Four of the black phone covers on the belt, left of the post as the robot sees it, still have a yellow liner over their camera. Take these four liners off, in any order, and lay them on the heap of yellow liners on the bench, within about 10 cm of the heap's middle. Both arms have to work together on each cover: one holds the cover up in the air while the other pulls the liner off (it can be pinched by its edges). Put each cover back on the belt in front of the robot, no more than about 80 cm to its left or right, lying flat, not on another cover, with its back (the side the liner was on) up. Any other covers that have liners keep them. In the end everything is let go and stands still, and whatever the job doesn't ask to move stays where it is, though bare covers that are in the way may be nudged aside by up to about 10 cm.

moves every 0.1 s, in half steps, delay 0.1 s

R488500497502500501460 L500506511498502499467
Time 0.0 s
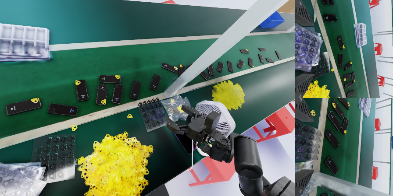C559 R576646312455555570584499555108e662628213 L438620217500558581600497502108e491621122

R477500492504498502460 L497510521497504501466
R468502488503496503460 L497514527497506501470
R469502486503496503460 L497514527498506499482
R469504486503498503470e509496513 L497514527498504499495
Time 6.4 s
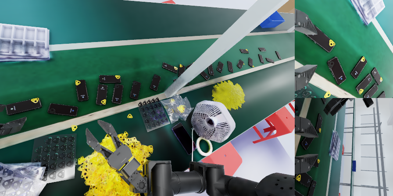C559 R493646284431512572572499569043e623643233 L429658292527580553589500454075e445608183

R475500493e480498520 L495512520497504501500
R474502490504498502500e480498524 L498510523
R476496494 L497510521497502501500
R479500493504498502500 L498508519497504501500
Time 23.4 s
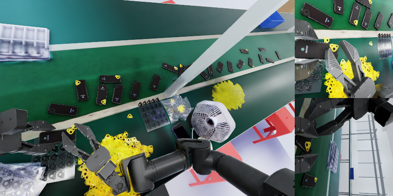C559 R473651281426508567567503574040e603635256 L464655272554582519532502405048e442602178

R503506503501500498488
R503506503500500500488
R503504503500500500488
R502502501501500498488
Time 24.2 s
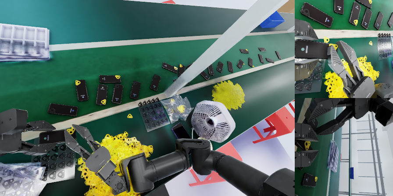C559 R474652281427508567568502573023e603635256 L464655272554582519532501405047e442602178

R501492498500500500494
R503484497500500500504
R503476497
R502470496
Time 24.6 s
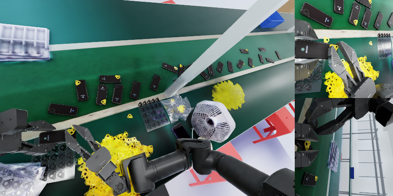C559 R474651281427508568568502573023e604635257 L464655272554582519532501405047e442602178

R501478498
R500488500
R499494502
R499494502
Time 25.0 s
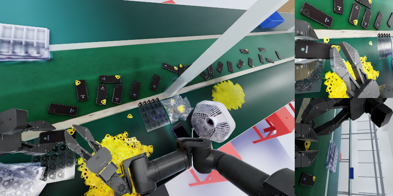C559 R475648280427508567568502574023e604634257 L464655272554582519532501405047e442602178

R499494502
R500496500
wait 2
R508498493 L492504507500496500490
R517498486498502499500 L486508516500490500490
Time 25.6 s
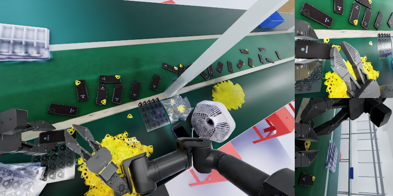C559 R475647280427508568568502573023e604634257 L463655273554582520532502405047e442602178

R520504480497504497500 L483508519500486500490
R521508479494506493500 L483508519500486500490
R521510479493508492500 L481508518500486500490
R519508478491510491500 L483510519498486499490
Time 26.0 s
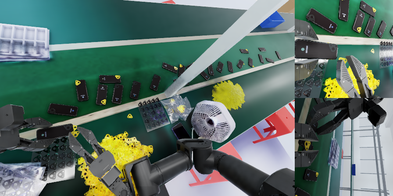C559 R479648278430512571571502570023e605635256 L460657276552582524540502408047e442602179

R519510478489512491500 L480508520497486501490
R520508476487514490500 L481508522500486500490
R521510477487514490500 L481510522500484500490
R517506481489512491500 L484510517498486499490
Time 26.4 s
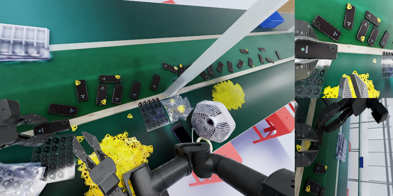C559 R484650274439522576578501563023e604636253 L456658280548582529549502413047e443603181

R516508483490510493500 L486508516498488499490
R519508482490510493500e502516457 L483506519500488500490
R522512481488508492500e508518453 L483508519500486500490
R523512482486506492500 L481508518500486500490
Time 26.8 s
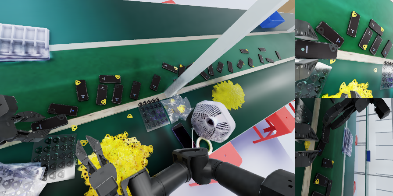C559 R488651271446531578582500557023e603638247 L453660284546583533557501418047e443604182

R522510486488504492500 L483508519500486500490
R522508486490502493500 L482508520500486500490
R522510486490500493500e517512468 L482506520500486500490
R524510487490500493500e521512463 L482508520500486500490
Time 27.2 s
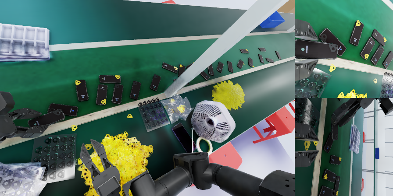C559 R492653269450539577584500555023e604640243 L450662288542583537565501424047e444605184

R526512486488498492500 L482508520498486499490
R526510486490496493500 L482508520498484499490
R528510491490496493500 L479508521500484500490
R525510489492496494500e524508476 L484508517500488500490
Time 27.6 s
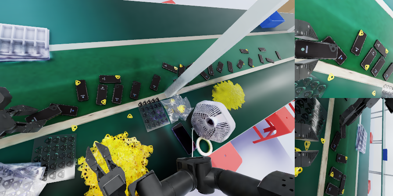C559 R497655266450547573582500557023e608641239 L446664292538583541573501431047e445606186

R524508491494494495500e527508475 L484508517500488500490
R527514488490492493500 L482508520500486500490
R529512489490492493500 L479508521498484499490
R523508493494494495500 L483506519498486499490
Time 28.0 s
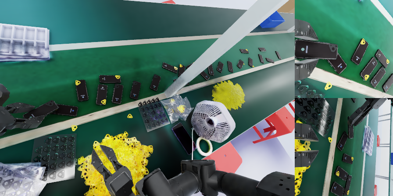C559 R502657264449554567580499561023e613642237 L442665296533583544579501438047e446607189

R524508491494492495500 L483506519500486500490e511514514
R526510490493490492500e528502486 L483508519500486500490e513516515
R530510492493490492500e530502483 L485512519501484498490
R526510492492492494500 L484510517499486497490
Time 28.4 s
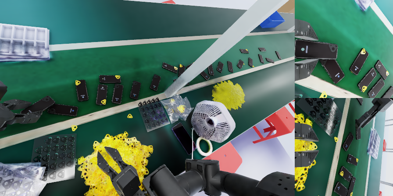C559 R507659262448559561576499566023e618642237 L439666300528583548585502447047e448609192

R523508493494492495500 L484510515498488499490
R523508493494490495500 L484510517500488500490
R524510491494490495500 L486514516500488500490
R526512492494492493500e522500490 L484514515498488499490
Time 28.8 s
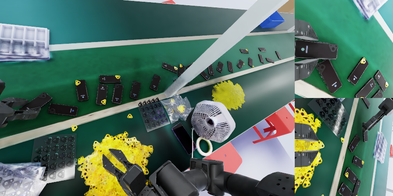C559 R512660261446564555571499570023e623642237 L435669303524583550589501455047e449610195

R524516491494492493500e520500485 L486516516498488499490
R522518490494492495500 L487518514500490500490
R519520493495492496500 L492524507501494498490
R516522494498494495500 L494526504501496498490
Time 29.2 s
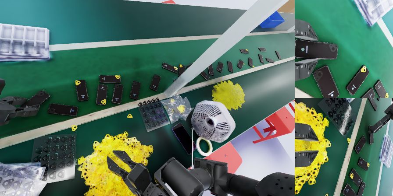C559 R516663259446568549567499574023e627642236 L433672306521583551592501461047e451611198

R509524495 L498524499
R504526495 L503520499
R502520496498498499520 L503512499498500499516
R502510496498498499520e503502488 L501508498498500499516
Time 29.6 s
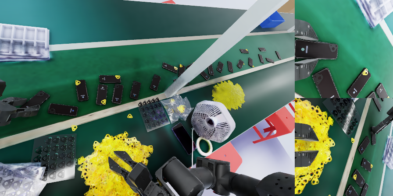C559 R517667259446569548565498576024e629641237 L432675307520583552593501462047e452612199

R501504498498500499516e499502487 L501504498498500499514
R501502498498500499506 L503502499500500500507
hold
hold
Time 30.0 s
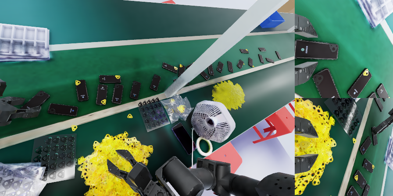C559 R518668259446570547565499576041e630642236 L432676307520583551593501462061e452612199

hold
hold
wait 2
R498490499500500500526 L500492500
R498478499500502500526 L498486499
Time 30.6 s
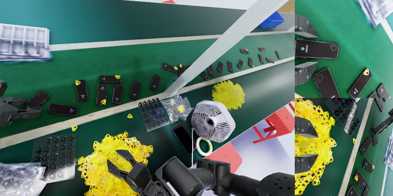C559 R518668259446570547565498576044e629642236 L432676307520583551593501462061e452613199

R494474508501502503520 L499482502
R489478515501502503507 L499482502
R487486523 L501480503
R485490524502504501500 L502482501503502497500
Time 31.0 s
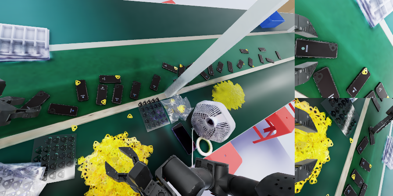C559 R516664260446570548566499576066e626642236 L432674306520584551593500462061e452612198

R485496528e482502501 L505480502506502496482
R486498527502504501500 L504484500505502498482
R486500527 L507486499503502497485
R484502526501504503500 L509486500504502495494
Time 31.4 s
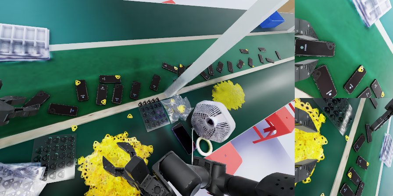C559 R514663265447569549567498574066e623642236 L433670306523582553592500461048e451612197

R483502528 L510486498507504494500
R485502528 L511488496507504494500
R485500528502504501500 L511488496507504494500
R487500525 L509488500507504494500
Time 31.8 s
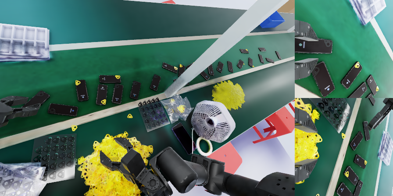C559 R511664270447568551569499573067e621642238 L435668306527578556591498459044e451612194

R485502524502504501500 L510490498507504494500
R484502526 L511490496508504493500
R483502528502504501500e489494528 L511490496508504493500
R482500529e490492533 L512490499508502493500
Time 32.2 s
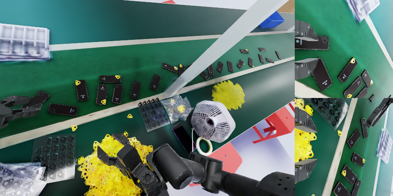C559 R508664274448568553570499571067e618642240 L438665306532574559590495456044e451613192

R485502528502502501500 L512490497508502493500
R488502521 L510492498507504494500
R488502521502504501500 L508492497507504494500
R484502526 L511490496508502493500
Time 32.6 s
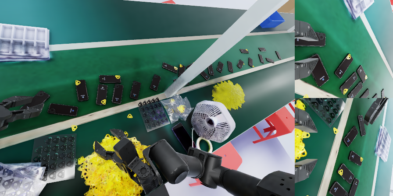C559 R505664279449567554572499570067e616641245 L440663306537569562589494454044e451615190

R483502528502504501500e489490528 L511492494508502493500
R484500530e490490533 L512490497508504493500
R485502528502502501500 L512490497508504493500
R486502520 L508494497507502494500
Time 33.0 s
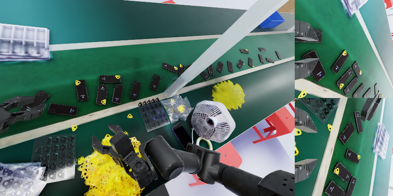C559 R502665284450566556573499568067e613639248 L443661305542563565587491452044e451616188

R486502520502504501500 L510494498505502494500
R484500526 L514492498506504492500
R483502528502504501500e489488530 L514490498509504491500
R484500530e491486535 L512492497509504491500
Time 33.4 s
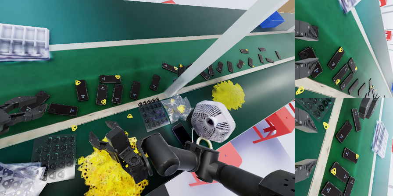C559 R499665288450566557575499566067e611639250 L445659304547558567586489449044e452617187

R487502529504502500500 L512492497509502491500
R488502521 L510494498505502494500
R486504520502504501500 L510496498505502494500
R483502523 L513490499506502492500
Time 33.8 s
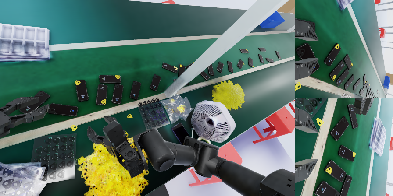C559 R497666293451564559576498565067e609636255 L447657304551551569584487447044e453618186

R484502526e489484530 L512492497507502490500
R485500528502504501500e489482534 L512490497509504491500
R486500531 L512492497508504493500
R488502521502502501500 L510494498505502494500
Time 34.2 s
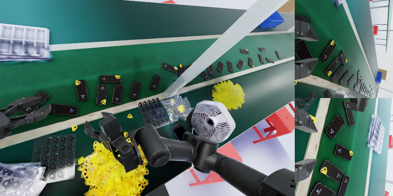C559 R493666298452564560578499563067e606634258 L450655303556544570582485444044e454620186

R487500518 L510494498505502494500e513514501
R486502522502504501500 L512494497506502492500e513514501
R484500526e485482524 L510492498506500492500
R484500526502504501500e487480529 L508494497503500493500
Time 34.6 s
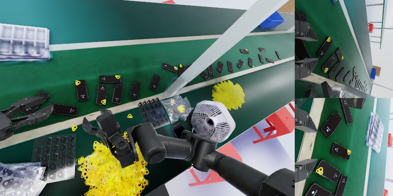C559 R491667301453563561579499562067e604633260 L452653303559539571580483443044e456622186

R487500529 L507496499
R486504527503504499500 L506498501503502497500
R484502526 L504496500
R483502528502502501500e485482519
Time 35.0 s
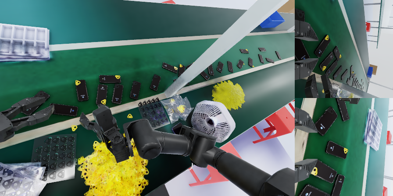C559 R488667306454563563580499560067e601630264 L454653303560536571579482442044e456623185

R484500530504504502500e486480522 L503498499501500498500
R483500528 L503498499
R482502525502502501500 L504498500502502496500
R487500518 L504498500
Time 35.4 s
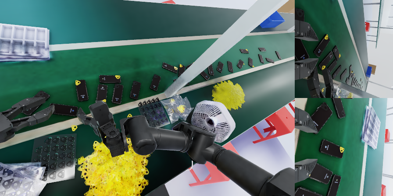C559 R485668311455561565581499558067e598627266 L454652302561535571579481442044e457623185

R490502517502502501500 L502498501
R488500521502504501500e487482518 L502496501
R487500523e486478522 L502496501503500499500
R490498522 L502496501
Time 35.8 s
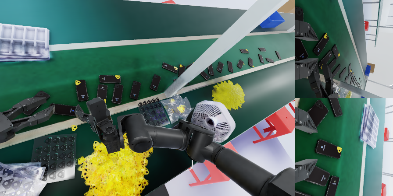C559 R482668315456561566583499556067e595625268 L455652302562533571578481441044e457623185

R492500518502502501500
R493500510
R494500508 L502498501501500498500
R493500510e493484515 L504498500
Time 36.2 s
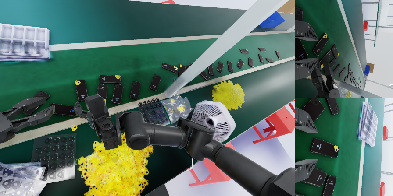C559 R481668318456560567583499556067e593623269 L455651302562533571578481441044e457623185

R492500512e492482518 L504496500502502496500
R495500515503502499500 L507496499504502495500
R496500514 L504494500
R494500508 L504496500502500496500
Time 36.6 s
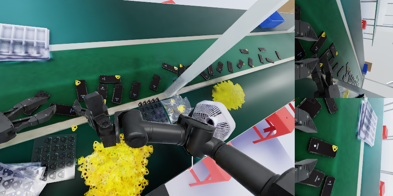C559 R480668320457560567584499555067e592621271 L456651302563530572577480440044e457624186

R494500508 L504496500
R494500508 L504498500502500496500
R496498509e493484515 L503496497
R496498509502502501500e493482515 L503498497503502497500
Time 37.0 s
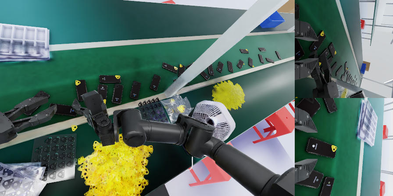C559 R478669321457560567584499555067e591620271 L456650302564528572577479440044e458624185

R500498511 L503498499
R499502508 L502498501
R498500505 L502494501501500498500
R496500505 L502494501
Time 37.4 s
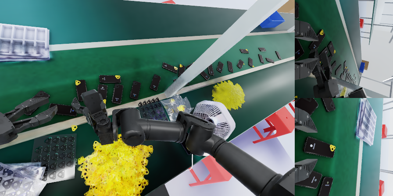C559 R478669322457560568584499554067e590618273 L457650302565526572576479439044e458625185

R496500505 L502498501501500498500
R496500505e495486511 L504498500
R497498507e495486511 L503498499502500496500
R500498511503502499500 L503498499
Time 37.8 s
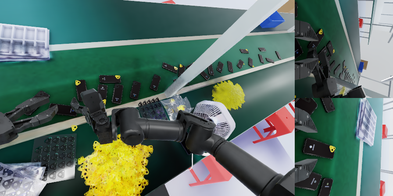C559 R477669323457560568584499554067e589617274 L457649302565525572576478439044e459625185

R500500509 L503498499
R498500505 L503498499503502499500
R498500505
R498498505
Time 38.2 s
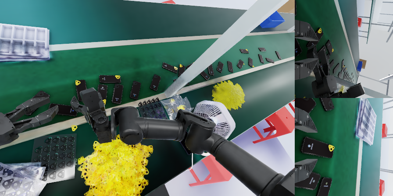C559 R477669324458560568585499553067e588616274 L458649302566524572575478438044e459625185

R498498504e500490509
Re500490509
R503498503
R503500503
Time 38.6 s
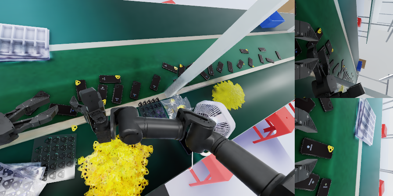C559 R476669324458560568585499553067e587615275 L458649302566523572575478438044e459625186

hold
hold
hold
hold
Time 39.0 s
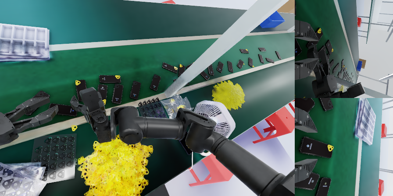C559 R477669324458559568585499553067e587615275 L458649302566523572575478438044e459625186

hold
hold
R497506507
R492514514
R489518515
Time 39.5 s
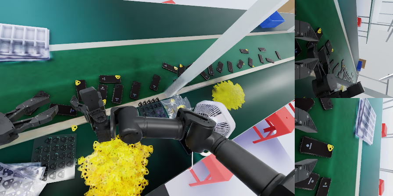C559 R476670325458560569585499553067e587615275 L458649302566523572575478438044e459625186

R490520513
R494522508
R496524505
R496520498
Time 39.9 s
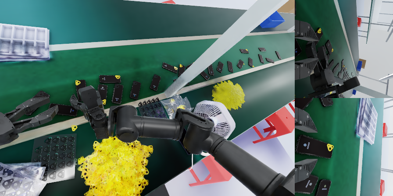C559 R475673328458559569585499553067e584615273 L458649302566523572575478438044e459625186

R499516497
R497508497500500500460
R499504497500500500460
R500502496500500500460
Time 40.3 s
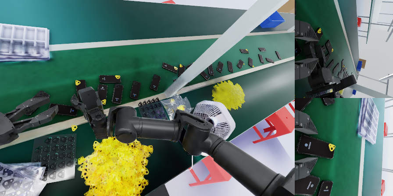C559 R475675328458559569585499553055e583615272 L458649302566523572575478438044e459625186

R502504496500500500460
R501504498500500500460
R501504498500500500460e500494504
R501494498 L506500505
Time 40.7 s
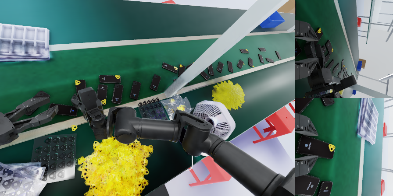C559 R474675328458559569585499552050e584615272 L458649302566523572575478438044e459625186

R503482499 L514502508
R502474496499494502490 L517502512
R500466496498488504490 L517504510
R502468495498482505490 L517504512
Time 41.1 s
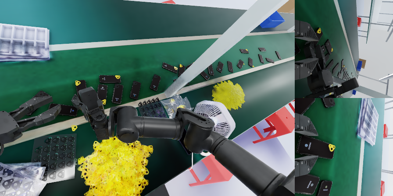C559 R475673327457560567584499555050e586614275 L460649303566523572575478438044e460626186

R504468491497478507490 L517504512
R508474488495474506490 L517502512
R508474486494470508490 L517502510
R511476485494466508490 L516502509
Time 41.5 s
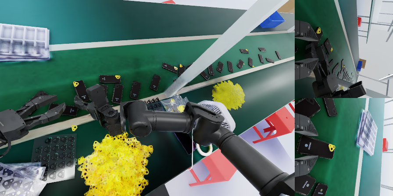C559 R476669324443560557573504569050e596612281 L463650306566523572575478438044e461627187

R514478484495466506490 L512502508
R514480484493466506490 L508502506
R512478483493466506490 L505500504
R515480487493468506490 L504500502
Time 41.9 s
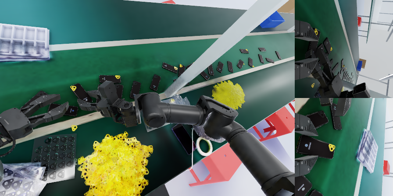C559 R479666319429560537553511584050e608608287 L465651307566523572575478438044e462627188

R513480486494468504490 L504500502
R509484495497480503490 L504500502
R504482495497482503490 L504500502
R504486486495478502490 L504502502
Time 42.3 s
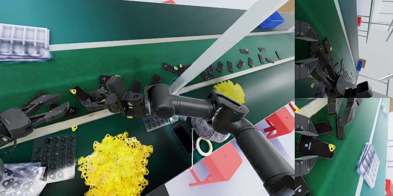C559 R481664316422560520535516592050e614603291 L466650307566523572575478438044e462627188

R509484495497480503490 L504502502
R505488502499490502490
R504490502499490502490 L502500501
R501488494497486501490 L504500502
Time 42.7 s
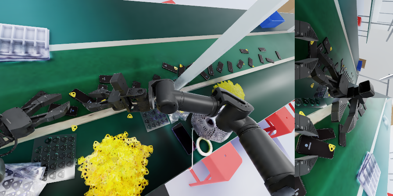C559 R482662314420559508524519595050e616600292 L466651308566523572575478438044e462627188

R504490502498492499490 L504502502
R502490501499492502490 L505502502
R502490495497488503490 L505502504
R503490499497488501490 L505502504
